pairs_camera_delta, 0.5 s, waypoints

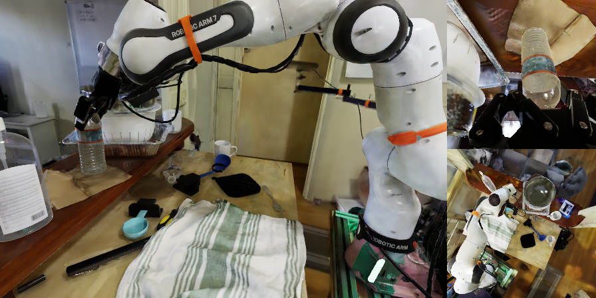R -362 -68 632, -60 71 36, -11 38 -92, 62. Camera 507, 5 -93 -37

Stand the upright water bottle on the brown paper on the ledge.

position x=-6 y=+17 z=+4 rotation rx=-0.9 ry=+1.2 rz=-0.2 grip=-39
